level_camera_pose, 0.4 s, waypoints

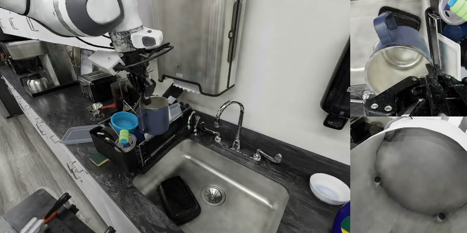R -103 240 510, 10 99 12, -65 -3 76, 6. Camera 605, -2 51 86, 100 4 0
R474560378510599512435497576006

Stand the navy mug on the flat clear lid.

R441556400513598512430500572000
